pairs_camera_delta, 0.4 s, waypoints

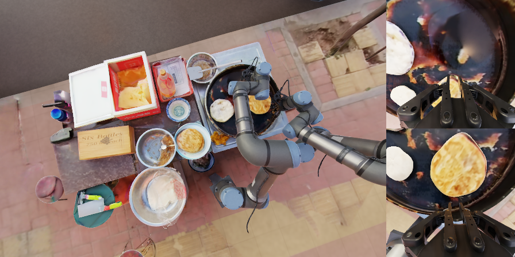R 570 -136 1207, -4 9 100, 54 -84 9, 24. L 398 -275 1226, 5 15 99, 59 -80 10, 24. Camera 1250, -1 -16 -99

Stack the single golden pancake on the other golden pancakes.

R: position x=+0 y=+7 z=+47 rotation rx=-0.1 ry=+0.2 rz=+0.0 | L: position x=-1 y=+7 z=+45 rotation rx=-0.2 ry=+0.0 rz=+0.0
